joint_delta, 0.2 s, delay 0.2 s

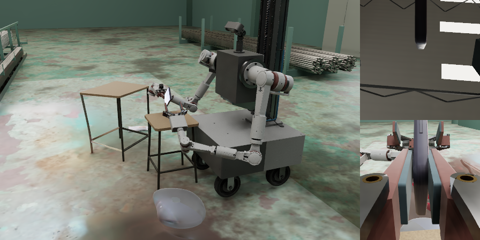R joints 116 -73 -84 -92 104 92 -61, 419 -158 596, 8 100 -1, 100 -8 0, 10. L joints -103 -76 124 -92 -142 62 -79, 432 28 609, -7 -85 53, 100 -8 -1, 77. Camera 983 1679 1142, -32 -88 -34, -94 34 0

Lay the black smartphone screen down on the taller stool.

R502505515506490502509490 L500501500500500500500501
